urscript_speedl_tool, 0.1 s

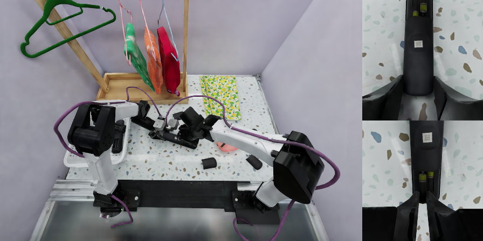R 42 647 227, -38 92 14, 31 -2 95, 10. L -80 683 274, 85 44 -28, -30 -2 -95, 46. Camera 703, 0 88 47, 100 0 0

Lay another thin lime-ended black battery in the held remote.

speedl(in_tool([-0.004, 0.001, 0.006, 0.00, 0.00, 0.00]), a=5) # right
rq_move(255) # right
speedl(in_tool([0.000, 0.000, 0.000, 0.00, 0.00, 0.00]), a=5) # left
rq_move(255) # left
